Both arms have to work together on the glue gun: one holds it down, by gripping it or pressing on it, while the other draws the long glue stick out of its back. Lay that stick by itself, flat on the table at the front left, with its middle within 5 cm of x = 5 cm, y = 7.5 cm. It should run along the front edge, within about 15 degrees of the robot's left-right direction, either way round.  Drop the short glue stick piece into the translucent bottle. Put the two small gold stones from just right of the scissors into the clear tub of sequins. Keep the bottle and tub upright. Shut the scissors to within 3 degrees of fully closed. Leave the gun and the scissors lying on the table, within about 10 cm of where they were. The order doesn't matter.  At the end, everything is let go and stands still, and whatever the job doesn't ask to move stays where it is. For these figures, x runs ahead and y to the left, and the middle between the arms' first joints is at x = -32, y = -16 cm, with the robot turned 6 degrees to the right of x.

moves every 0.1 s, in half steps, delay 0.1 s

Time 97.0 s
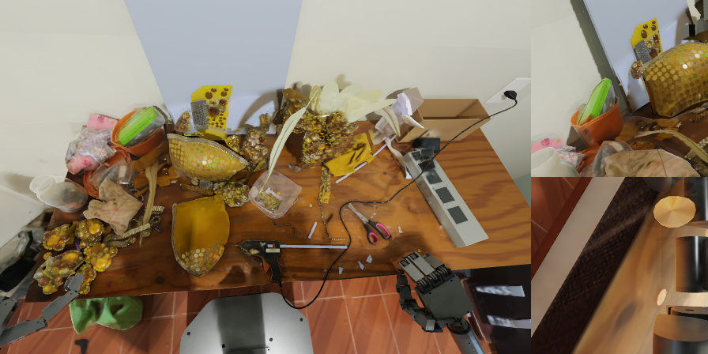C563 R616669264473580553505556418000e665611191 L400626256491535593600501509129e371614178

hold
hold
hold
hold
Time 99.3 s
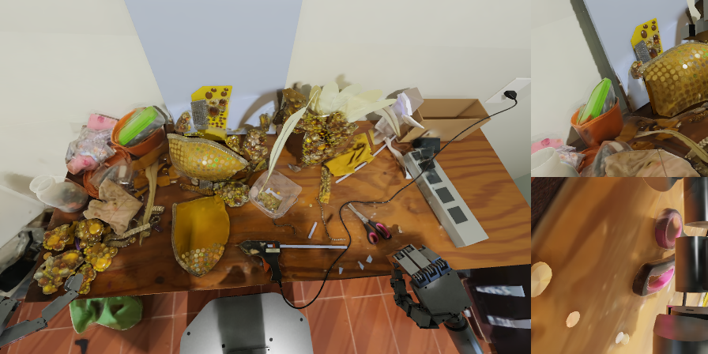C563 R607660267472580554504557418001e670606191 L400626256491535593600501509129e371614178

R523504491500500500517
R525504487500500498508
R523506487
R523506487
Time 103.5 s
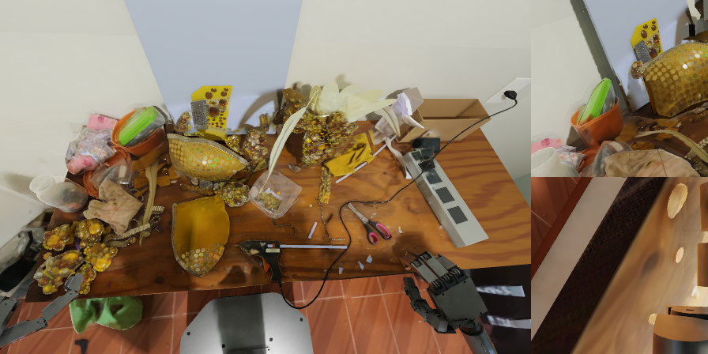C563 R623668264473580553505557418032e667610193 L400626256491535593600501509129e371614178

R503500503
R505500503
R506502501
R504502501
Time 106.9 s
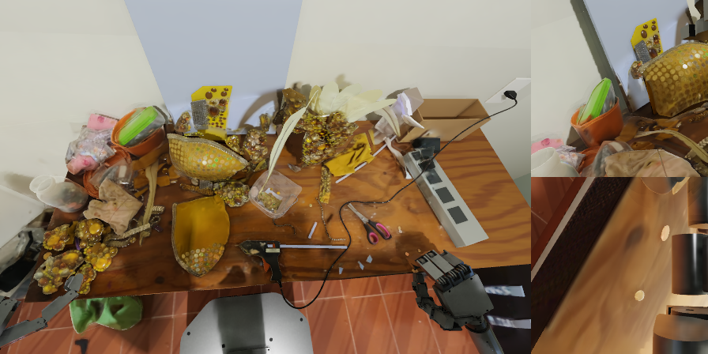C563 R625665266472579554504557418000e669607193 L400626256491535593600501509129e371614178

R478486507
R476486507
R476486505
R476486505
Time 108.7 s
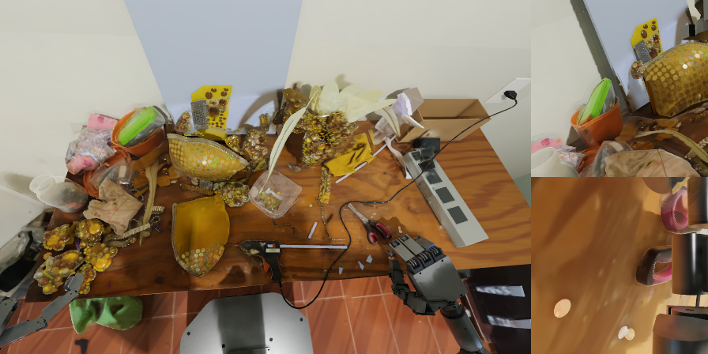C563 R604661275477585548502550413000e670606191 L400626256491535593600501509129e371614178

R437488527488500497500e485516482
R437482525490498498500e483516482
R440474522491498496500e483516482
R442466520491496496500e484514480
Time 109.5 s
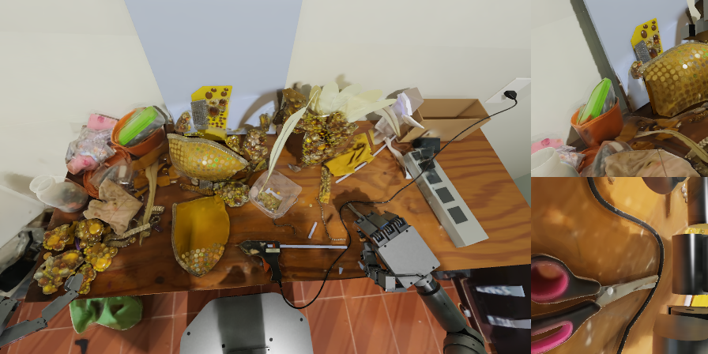C563 R581649283480591536510539408000e664612184 L400626256491535593600501509129e371614178

R475458503499492494500e487510485
R482462500499494494500e488508487
R486470499e490506490
R490478498500496498500e492504492
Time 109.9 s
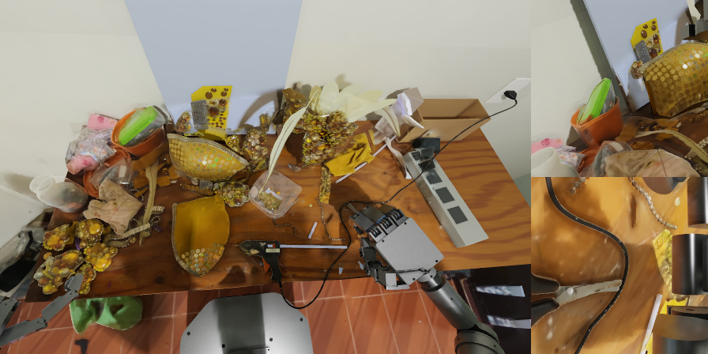C563 R577641284483592535516538409000e661614181 L400626256491535593600501509129e371614178

R494486499e495502495
R500494500e498500498
hold
hold
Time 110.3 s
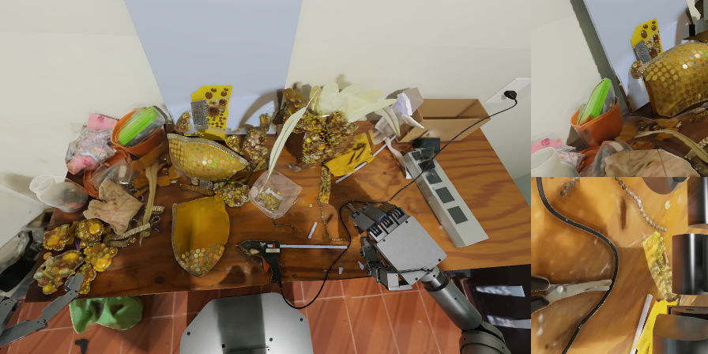C563 R577639283483592535517538409000e660615180 L400626256491535593600501509129e371614178

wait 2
R497508505498500498500e489508502
R485526523497500495500e470522514
R467546546493500492500e447536536
R447558564490498490500e425546555
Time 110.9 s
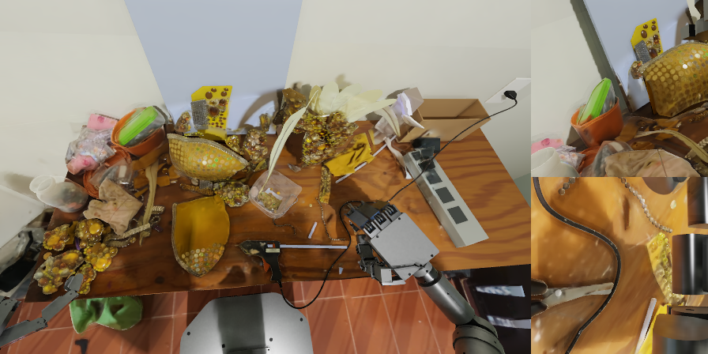C563 R573645288486594532519535408000e653619185 L400626256491535593600501509129e371614178

R424558578486494489500e406546576
R401548587484492488500e389536595
R381532587484490488500e380520607
R368512578486488489500e378502610
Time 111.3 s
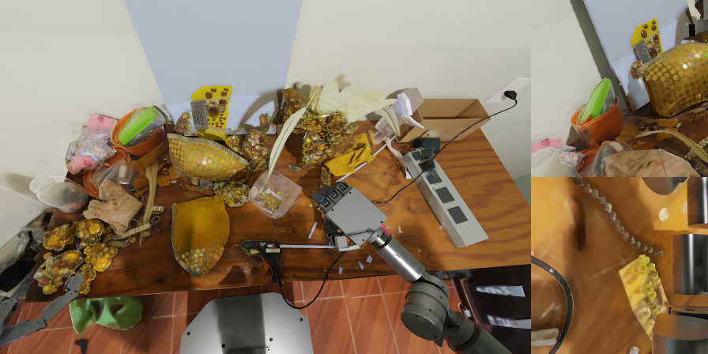C563 R557656302492597521525523406000e636625199 L400626256491535593600501509129e371614178

R369492564486488489500e384484602
R380478545486488491500e399472588
R408474535494488489500e424470567
R443480518495492493500e453478539
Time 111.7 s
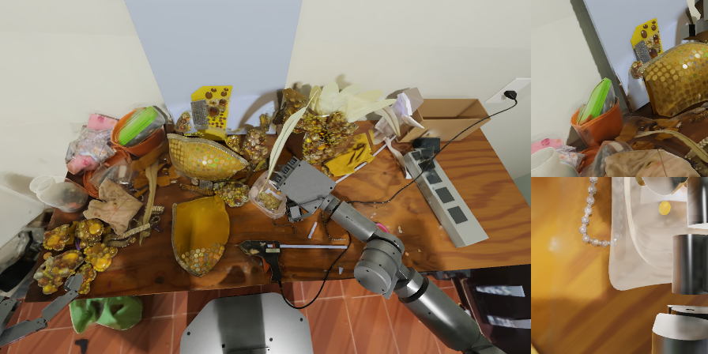C563 R530654315500599511536510407000e614622219 L400626256491535593600501509129e371614178

R476490505e482492515
hold
hold
hold
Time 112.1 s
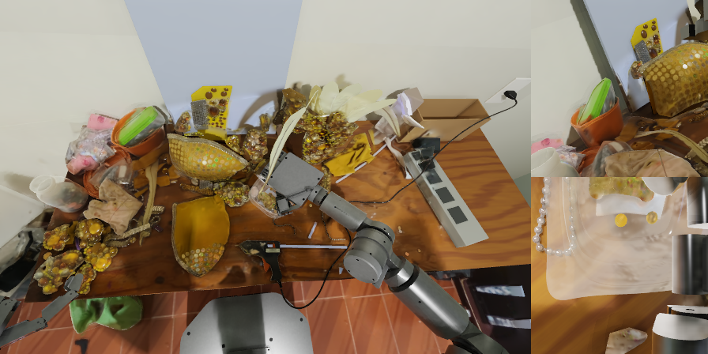C563 R526652316500600509537509408000e609620223 L400626256491535593600501509129e371614178

hold
R500506500
R500512500
R500512500
R500510500
R500508500
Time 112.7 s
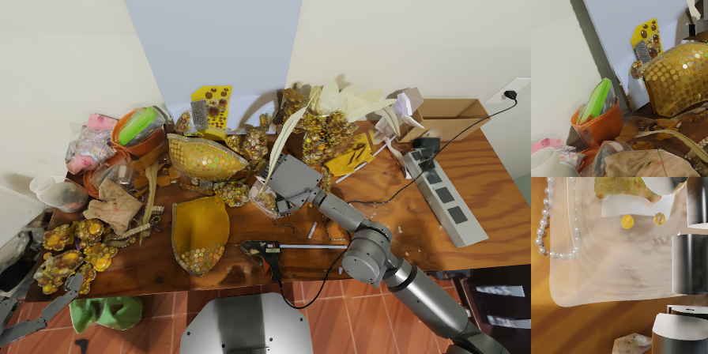C563 R526655316500600509537508408000e609620223 L400626256491535593600501509129e371614178

R500508500
R500508500
R500506500
R500504500
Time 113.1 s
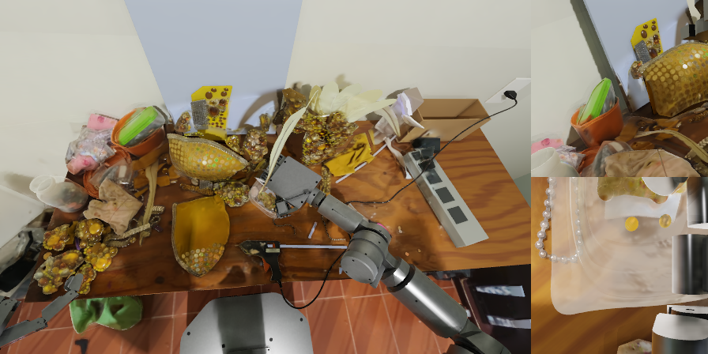C563 R526657315501600509537508408000e610620223 L400626256491535593600501509129e371614178

R500504500
R500506500
R500506500
R500504500
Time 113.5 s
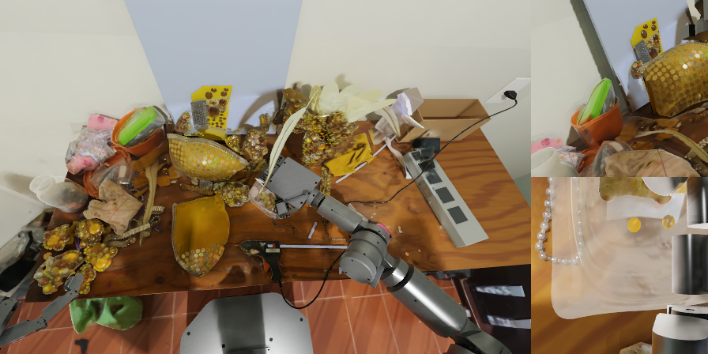C563 R526658315501600509537508408000e610620223 L400626256491535593600501509129e371614178

R500504500
R500504500
R500504500
R500504500
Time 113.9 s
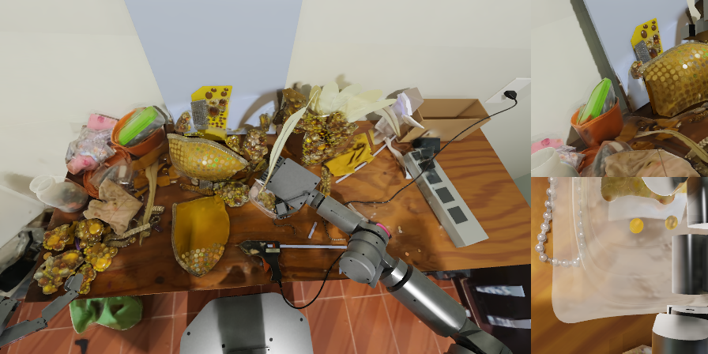C563 R526659315500600509537508408000e610620223 L400626256491535593600501509129e371614178

R500504500
R500504500
R500504500
hold
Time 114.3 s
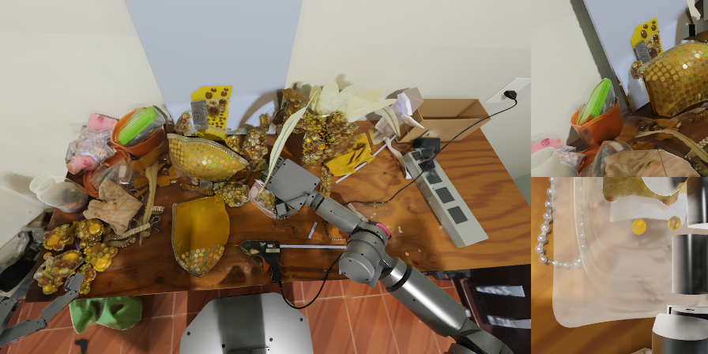C563 R526660315500600509537508408000e610620224 L400626256491535593600501509129e371614178

hold
hold
hold
R500500500500500500514
R500500500500500500514
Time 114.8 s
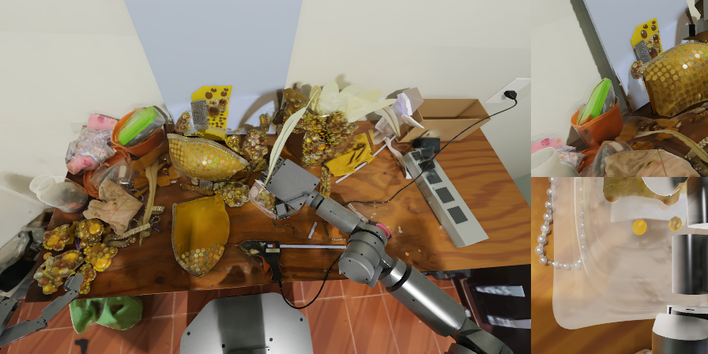C563 R526660315500600509537508408006e611620224 L400626256491535593600501509129e371614178

R500500500500500500507
hold
hold
hold
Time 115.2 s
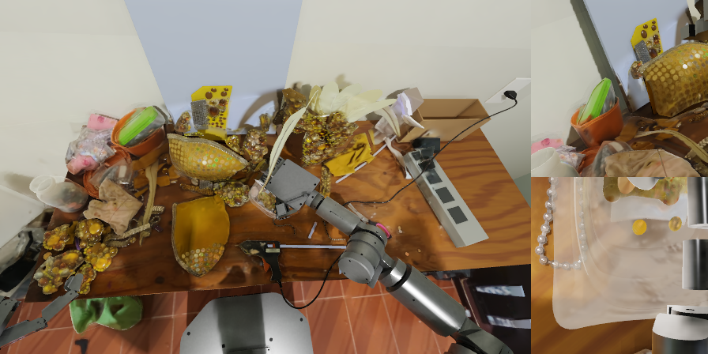C563 R526660315500600509537508408012e610620223 L400626256491535593600501509129e371614178

R500488500500500500505
R500476500500500500505
R500470500502500500518
R500470500500500500517
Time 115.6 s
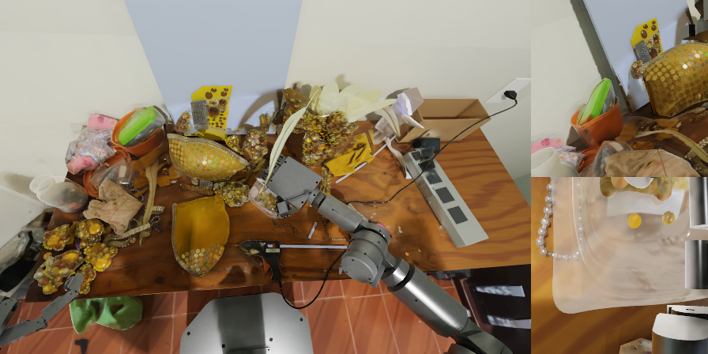C563 R527656316500600510537509408025e610620223 L400626256491535593600501509129e371614178

R500472500500500500508
R500480500
R500492500
Re489502494
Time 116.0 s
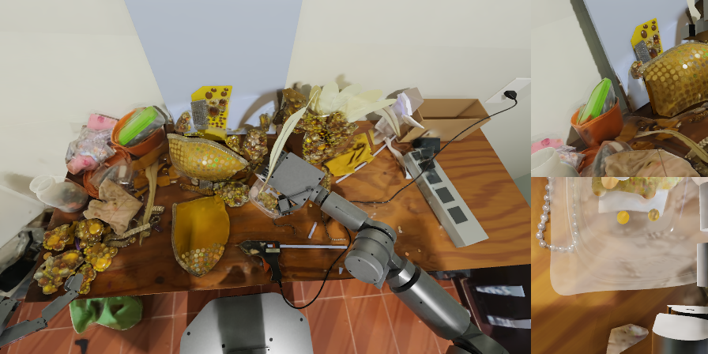C563 R527652316500600510537509408032e609620222 L400626256491535593600501509129e371614178

Re491502494
R497500497
hold
hold
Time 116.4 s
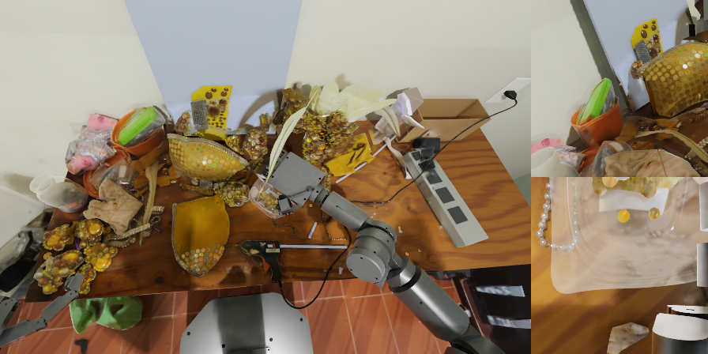C563 R527652316500600509537509408032e608621222 L400626256491535593600501509129e371614178

hold
hold
R503502497502502500500e502504492
R508506483507502506500e509516469
R515510467516504510500e521528443
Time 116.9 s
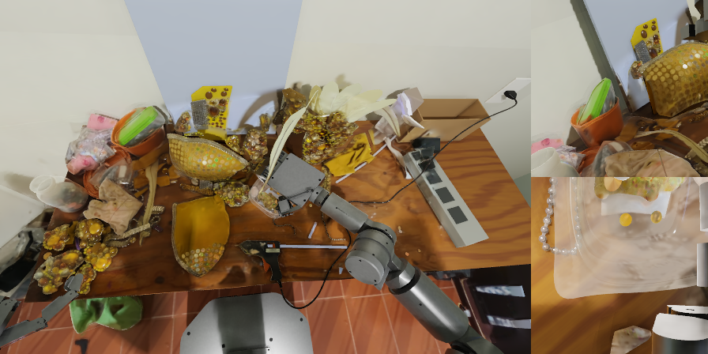C563 R527652314500599513537512408032e610623217 L400626256491535593600501509129e371614178

R526512448519508514500e533536415
R539506433524512513500e541536394
R552496419525518518500e547530377
R570484413527522518500e553518368
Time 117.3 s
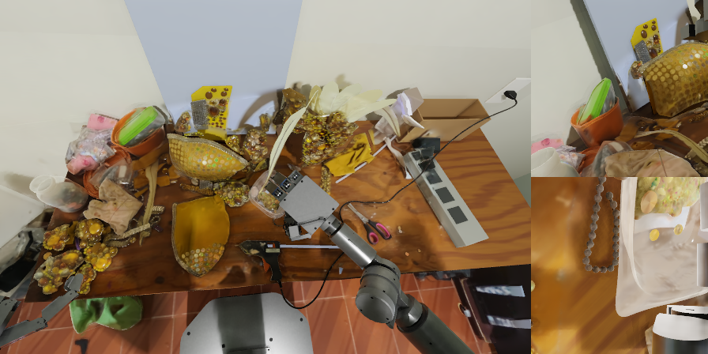C563 R535652302491595531526532409032e617628198 L400626256491535593600501509129e371614178

R584476408523526517500e554504364
R595468412520530513500e549490369
R596466419513530513500e544480383
R589468431510528510500e537474404
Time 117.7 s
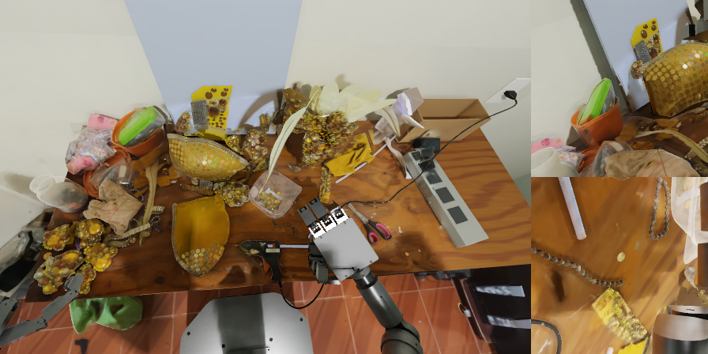C563 R554645284490587547503548412032e626628173 L400626256491535593600501509129e371614178

R573474446507524508500e528476428
R546486469503514505500e517484459
R517496487e507494485
hold
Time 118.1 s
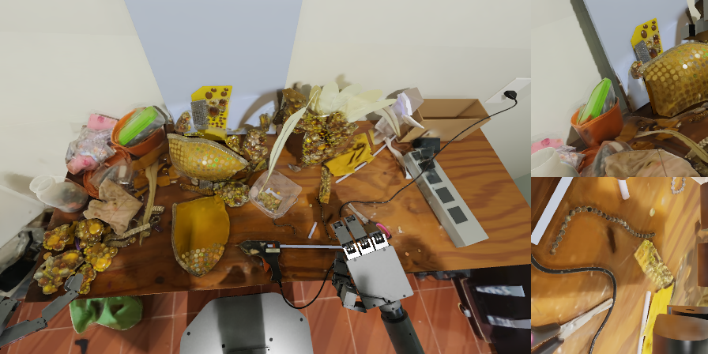C563 R564641277492585551491551414032e631624161 L400626256491535593600501509129e371614178

hold
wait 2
R508500512502504500500e496504507
R533496546509518498500e483510523
R568492584515536495500e464518543
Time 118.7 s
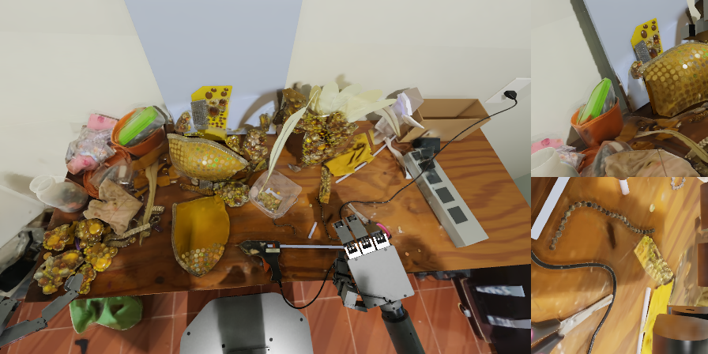C563 R568641281497584554487553416032e628626165 L400626256491535593600501509129e371614178

R602486612519552496500e448524562
R633484623517566498500e433522580
R655490614513578499500e424516594
R663498589508584502500e421506601
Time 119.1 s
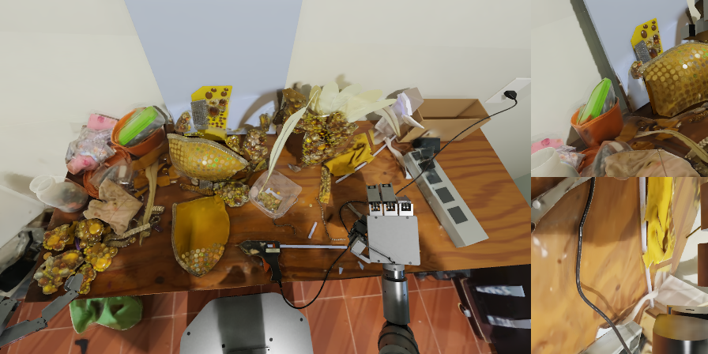C563 R591639302523577559460563434032e619629176 L400626256491535593600501509129e371614178

R654510556499584506500e418494603
R628522524490580510500e419484599
R593532496483572511500e427474591
R558534480481560512500e439472575
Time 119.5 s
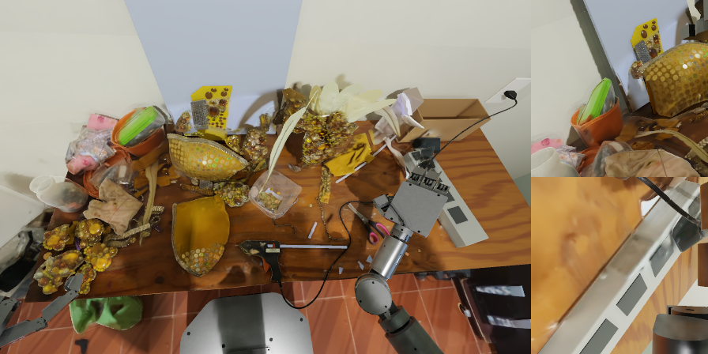C563 R623644311552581529425559470032e602627198 L400626256491535593600501509129e371614178

R530528476483544511500e453474555
R510516482488524508500e473484531
R502508492495508503500e490494510
hold
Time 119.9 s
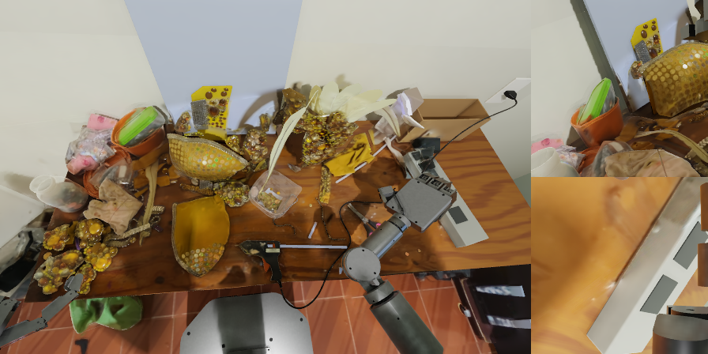C563 R627647307552585511417553482032e594624207 L400626256491535593600501509129e371614178

hold
hold
hold
R510502494500500500540
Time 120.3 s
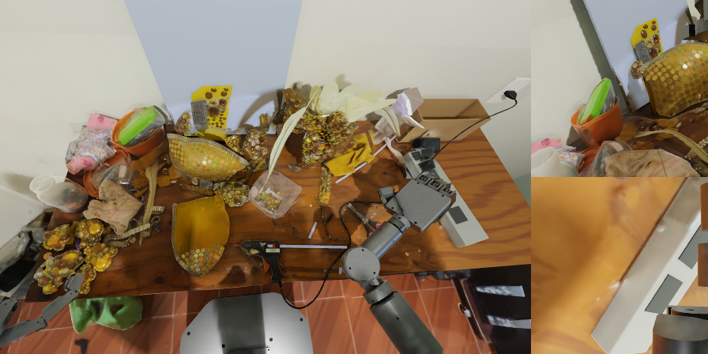C563 R627648307552585510417553482032e595624206 L400626256491535593600501509129e371614178

R521504488500500500540
R523508487500500500524
R523508487500500500508
R524508485
